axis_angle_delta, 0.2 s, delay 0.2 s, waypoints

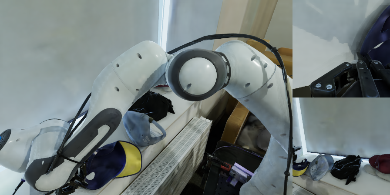R 584 248 23, -19 -35 -92, -11 -92 38, 7. Camera 202 462 661, 40 -73 -55, -88 -48 0

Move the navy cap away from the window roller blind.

position: -0.4 0.1 0.2; rotation: 0.63 0.50 0.60 1.6; gripper: 2.4
